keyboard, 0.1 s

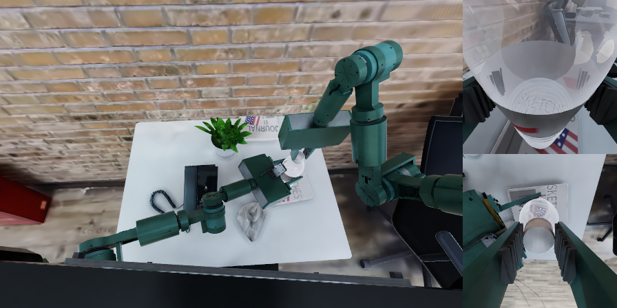R 200 554 298, 0 100 1, 100 0 10, 30. L 203 659 297, 83 34 43, 46 0 -89, 66. Base. Head 3 62. Camera 818, 1 88 47, 100 -1 0

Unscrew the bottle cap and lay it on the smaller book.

R> q9 x7 L> x11
